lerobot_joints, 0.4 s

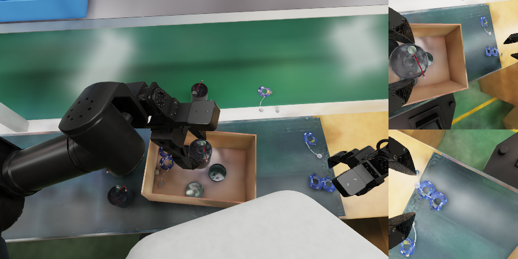R joints -82 -96 110 -125 15 6 63, 277 -409 100, 0 -1 -100, 89 45 0, 65. L joints -59 39 -61 -130 4 66 -77, 341 0 235, -15 -46 -88, -95 30 0, 58. Camera 148 28 861, 38 -2 -93, -7 -100 0
{"right_j1.pos": -82.0, "right_j2.pos": -95.7, "right_j3.pos": 109.7, "right_j4.pos": -125.1, "right_j5.pos": 15.5, "right_j6.pos": 6.2, "right_j7.pos": 63.2, "right_grip.pos": 70, "left_j1.pos": -59.2, "left_j2.pos": 38.5, "left_j3.pos": -61.4, "left_j4.pos": -129.9, "left_j5.pos": 4.3, "left_j6.pos": 66.2, "left_j7.pos": -77.4, "left_grip.pos": 63}

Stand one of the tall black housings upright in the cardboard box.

{"right_j1.pos": -81.4, "right_j2.pos": -95.7, "right_j3.pos": 110.5, "right_j4.pos": -123.9, "right_j5.pos": 15.1, "right_j6.pos": 6.5, "right_j7.pos": 61.8, "right_grip.pos": 69, "left_j1.pos": -59.2, "left_j2.pos": 38.5, "left_j3.pos": -61.4, "left_j4.pos": -129.9, "left_j5.pos": 4.3, "left_j6.pos": 66.2, "left_j7.pos": -77.4, "left_grip.pos": 55}
